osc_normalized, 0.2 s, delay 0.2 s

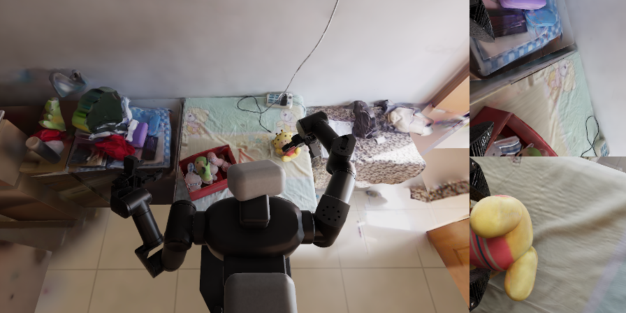R 547 -253 41, 8 25 -96, -41 89 20, 77. L 374 448 222, 75 -29 -59, -38 -92 -3, 92. Camera -187 48 1382, 46 1 -89, 0 -100 -1

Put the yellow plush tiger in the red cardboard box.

[-0.011, 0.009, 0.074, 0.000, 0.000, 0.000, 0.24, 0.000, 0.000, 0.000, 0.000, 0.000, 0.000, -1.00]
